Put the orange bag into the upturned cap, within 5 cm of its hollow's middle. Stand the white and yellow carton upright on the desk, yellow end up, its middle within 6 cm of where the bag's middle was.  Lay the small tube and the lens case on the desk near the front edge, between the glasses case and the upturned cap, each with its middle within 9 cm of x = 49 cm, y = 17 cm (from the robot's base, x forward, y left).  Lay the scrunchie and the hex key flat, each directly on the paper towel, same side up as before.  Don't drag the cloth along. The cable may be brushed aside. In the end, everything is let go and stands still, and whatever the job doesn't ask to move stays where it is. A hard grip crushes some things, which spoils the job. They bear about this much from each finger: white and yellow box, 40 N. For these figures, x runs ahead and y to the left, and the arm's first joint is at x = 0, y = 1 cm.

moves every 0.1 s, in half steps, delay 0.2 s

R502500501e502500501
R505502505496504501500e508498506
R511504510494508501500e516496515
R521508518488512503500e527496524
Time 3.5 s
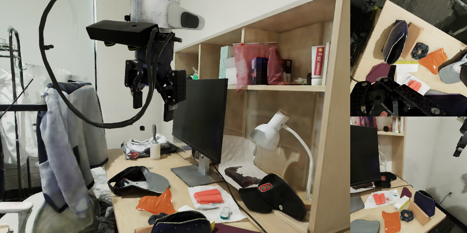C509 R489521361495596526424480561087e378441309

R531510527483518504500e540494536
R543514535478522503500e553494547
R554518544474526502500e566494558
R560522553471530501500e574496566
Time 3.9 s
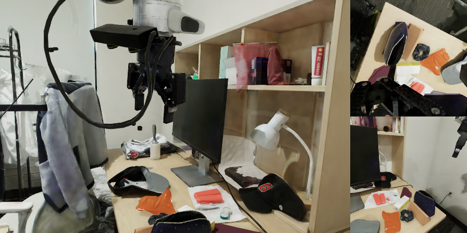C509 R490523363495597522428481567087e381441312

R567528564469534501500e584500574
R569536572469536499500e589506579
R571542581469538499500e597512585
R570552592468540497500e602520588
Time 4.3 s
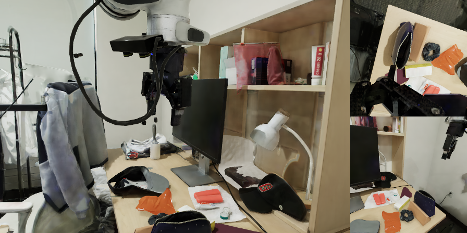C509 R496527372495599510439490579087e390440320

R570560600470542497500e605528592
R565568608472542495500e607536591
R563576614476544494500e607544591
R555582623477544491500e605554592
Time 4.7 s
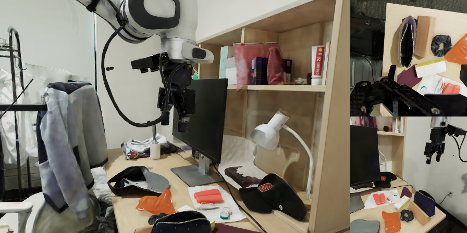C509 R502536386496600496456502590087e402443332

R546588629479544491500e602562590
R537594635483544490500e600570589
R531600636485544489500e597578585
R524604634489546490500e592584583
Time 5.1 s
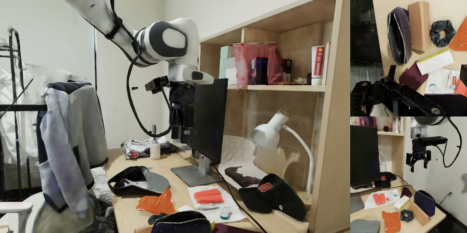C509 R506550404497599486475513596087e415450344

R518604632492546492500e587590578
R510604627494546491500e581592571
R505602622496546491500e574594566
R499598615498546492500e566596560
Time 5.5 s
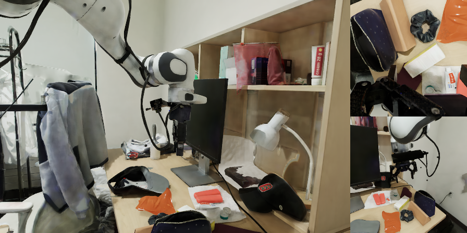C509 R505566423497598482497518598087e426460355

R495594608501544494500e560594553
R496586600503544495500e553592547
R496580592503542495500e547588542
R495572581503540497500e542584535
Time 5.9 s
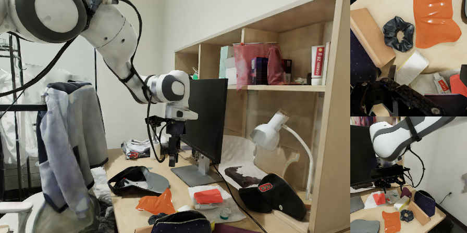C509 R501581438496598481518520596087e434472362

R495564573503536497500e536578530
R497554563503532497500e531570525
R500544551503528497500e526560521
R504532540502522500500e520548516
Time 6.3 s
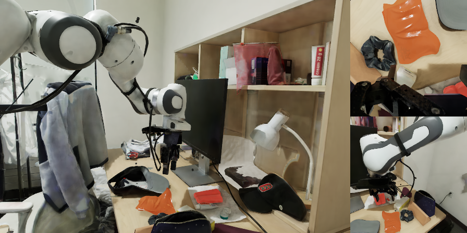C509 R497592448493598482534519592087e439481367

R508520531502518500500e515536511
R511508520502512500500e510526506
R510500514501508498500
R508496508
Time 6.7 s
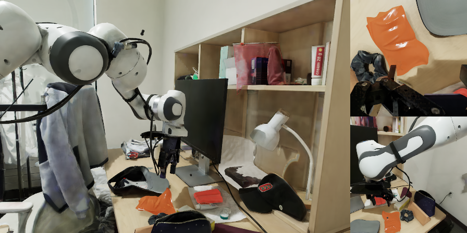C509 R496597452492598484542518589087e440486369

R506496509
R506496507
R508496506
R505498505
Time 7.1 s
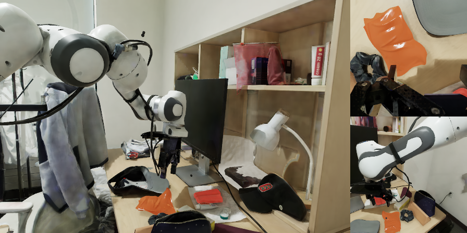C509 R497596453492598484543518589087e441487369

R505500503
hold
hold
hold
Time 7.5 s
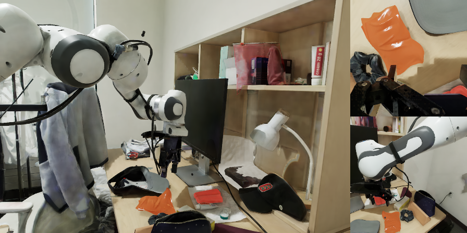C509 R497596453493599485544517588087e441487369

hold
hold
R498498499
R498498499
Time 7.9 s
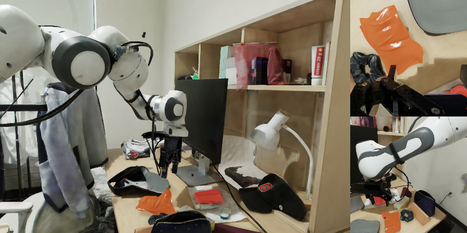C509 R497596454492599485544517588087e441488369

R497498497
hold
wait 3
R497516497498498500460
R497532495500498500460
